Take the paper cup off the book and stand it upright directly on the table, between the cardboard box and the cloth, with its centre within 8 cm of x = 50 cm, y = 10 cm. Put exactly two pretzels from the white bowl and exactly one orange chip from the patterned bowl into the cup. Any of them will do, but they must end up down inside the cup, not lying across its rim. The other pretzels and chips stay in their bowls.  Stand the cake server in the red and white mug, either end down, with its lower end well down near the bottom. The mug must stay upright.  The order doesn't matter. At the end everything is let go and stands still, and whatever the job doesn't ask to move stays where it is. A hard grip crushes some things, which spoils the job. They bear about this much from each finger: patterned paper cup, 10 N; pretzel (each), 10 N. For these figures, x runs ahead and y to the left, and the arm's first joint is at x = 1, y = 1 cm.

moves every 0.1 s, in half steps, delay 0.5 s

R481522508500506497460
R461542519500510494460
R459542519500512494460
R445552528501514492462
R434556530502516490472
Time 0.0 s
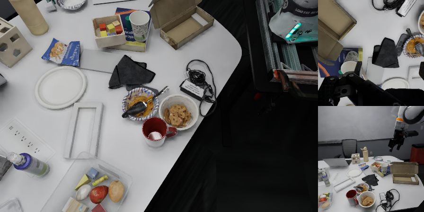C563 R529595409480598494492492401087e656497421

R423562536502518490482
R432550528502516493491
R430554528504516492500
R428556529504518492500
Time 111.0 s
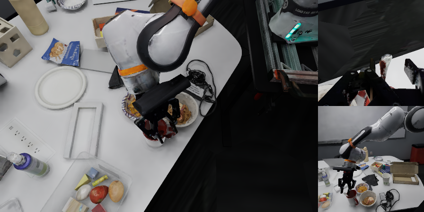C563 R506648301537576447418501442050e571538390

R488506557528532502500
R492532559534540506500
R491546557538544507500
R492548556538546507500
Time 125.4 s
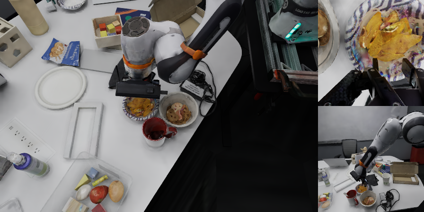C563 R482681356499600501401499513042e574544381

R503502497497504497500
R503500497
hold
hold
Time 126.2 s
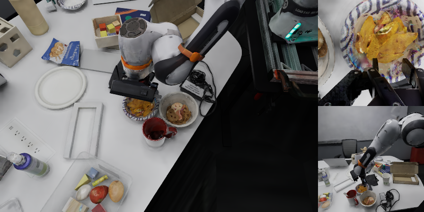C563 R481681355500600501403500526042e574546380

R497500500500478500510
R496500498500464500507
R495498497500454500500
R492498496500446500500
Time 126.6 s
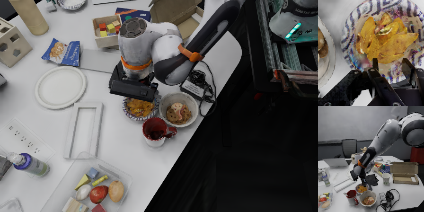C563 R482681355500600500404500526042e574546379

R492498496499444498500
R490498498499442498500
R489498499499442498500
R490498498497442500500
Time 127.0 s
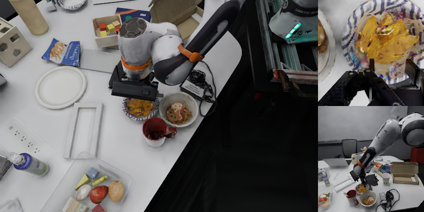C563 R481681355500600501401500513052e573546380

R490498495497444500500
R490496495497442500500
R488496495497442500500
R488496495497442500500
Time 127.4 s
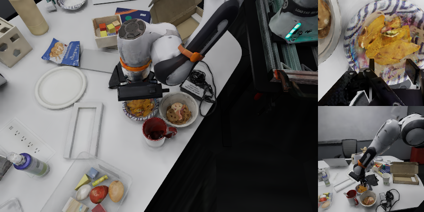C563 R481681354500600501401500489052e573546381

R488496495497442500500
R489498496499442498500
R490498495499442498500
R489498493499442498500
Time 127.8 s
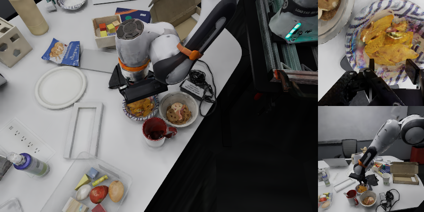C563 R480681354500600501407500462052e571546383

R489498493498442501500
R489498493498442501500
R488500495498442501500
R486500493497442500500
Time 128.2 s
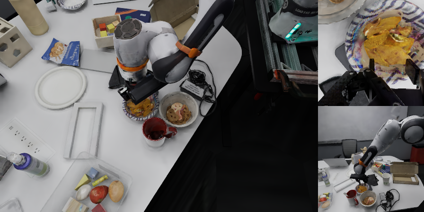C563 R478681353500600501424501436052e569547385

R486500493497442500500
R486498493497442500500
R486498493498442501500
R486498493498442501500
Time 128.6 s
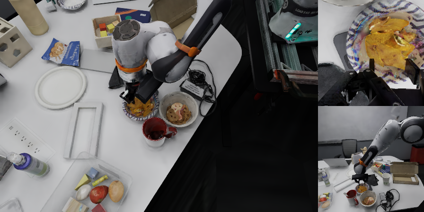C563 R478681353500600501441501419052e568547387

R486498493498442501500
R489498493497448500500
R489496493497456500500
R490496495497470500500
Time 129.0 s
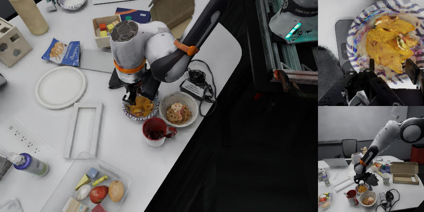C563 R477681352500600501469501405052e566549389

R490494495498482501500
R493494495498488501500
R493494495498492501500
R493494495498492501500
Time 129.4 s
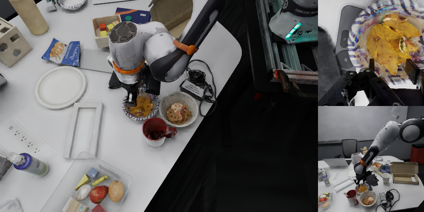C563 R476682352500600501491501400052e565549391

R495494497498494501500
R495494497
R497496500
hold
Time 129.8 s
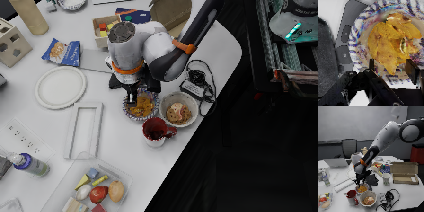C563 R475682352501600501499501400052e565550392

hold
hold
hold
hold
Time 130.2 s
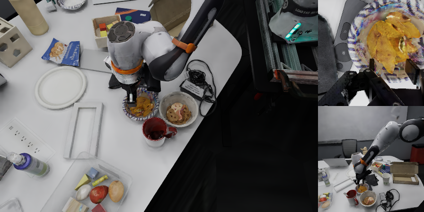C563 R475681351500600500502500400052e564550393

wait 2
R498516501500502500494
R498528501500504500494
R496532501
R493536501501506502500
R489532499500508503500
R487528498500508503500
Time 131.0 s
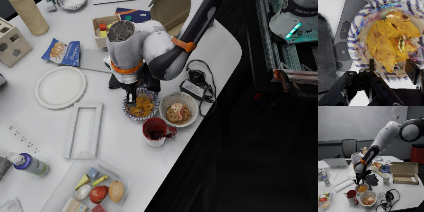C563 R475681351500600500502500400051e564550393

R487526498500508503500
R485524497498506504500
R486524499498506504500
R487524498498506504500
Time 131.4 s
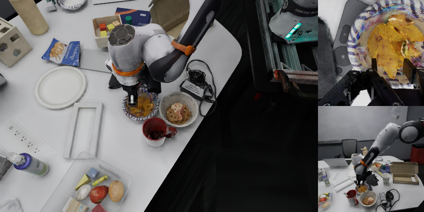C563 R476685352502600500502500400046e563552393

R486520496498506504500
R486514496498506504500
R486508496500506506500
R486506496500506506500
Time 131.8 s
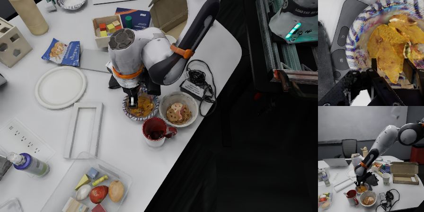C563 R476688352502600501501501400046e563555393

R487504498500506506500
R490506498
R494504500
R497504500
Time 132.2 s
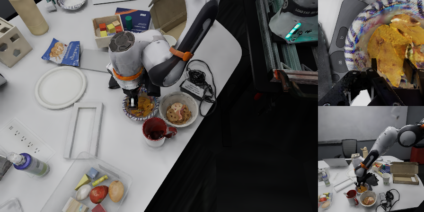C563 R476690352502600501501501400046e562557393

hold
hold
hold
hold
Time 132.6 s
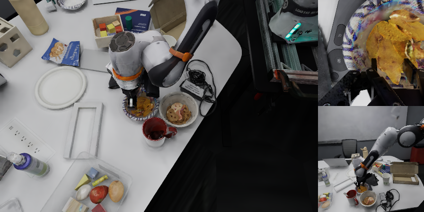C563 R474691352501600500499500400046e562557393

hold
hold
hold
R502500499499500498484
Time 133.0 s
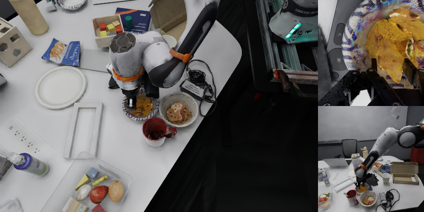C563 R474691352500600501498501400046e562558392

R502500499499500498484
R502500499499498498488
R502500499500498500493
R500500500500498500493
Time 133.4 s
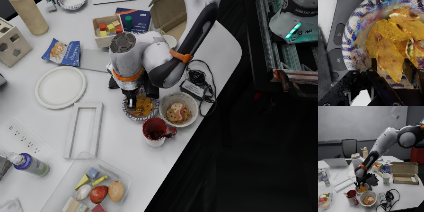C563 R474691352500600501498500400046e562558392

R500500500500498500493
hold
hold
hold
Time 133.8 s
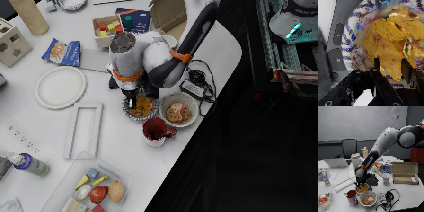C563 R474691351500600500498500400037e562558392

hold
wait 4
R500492500499500508490
R497484500500500516490
R497476503500500528490
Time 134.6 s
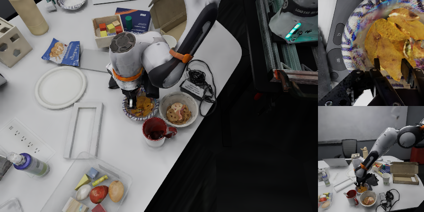C563 R474691351500600500499500400037e562558392

R501468507504502539490
R508458512505502546490
R514452514504504549490
R521442516504504541490
R524432519503506534490
R527422522504506523490
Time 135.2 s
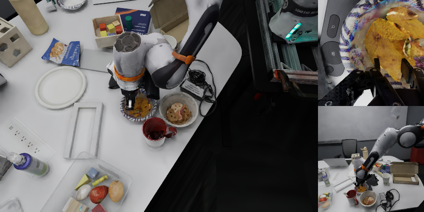C563 R470690349487599498500498400037e564556389

R528416524502506514490
R527432522501506507490
R524450522
R524468522
